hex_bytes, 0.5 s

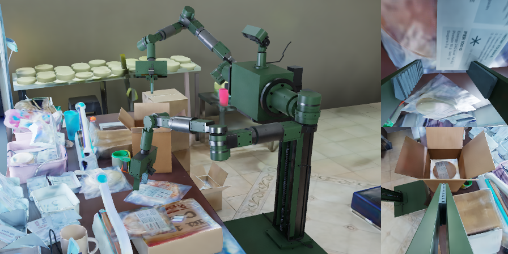R -186 551 2023, 5 77 -64, -100 0 -7, 0. L -206 833 1592, -16 98 6, -34 0 -94, 71. Camera 868, 0 34 94, 100 0 0

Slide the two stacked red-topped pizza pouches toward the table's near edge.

800800800800800800FFF8E380F8647FC80779E14D
